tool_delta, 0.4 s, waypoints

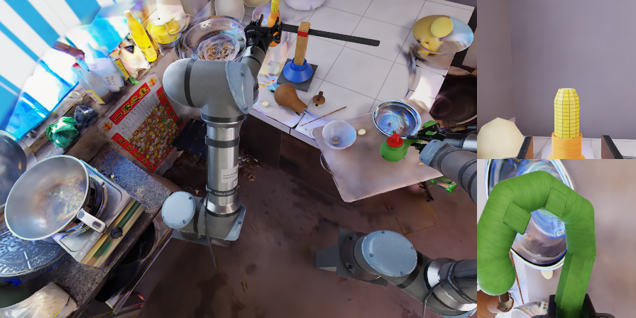R 543 845 425, -47 71 53, 18 66 -73, 24. L 50 641 882, 36 -10 93, 93 4 -36, 60. Camera 973, -10 91 41, 99 11 0

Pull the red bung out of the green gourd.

R506498499508499495476 L500500500500500500499
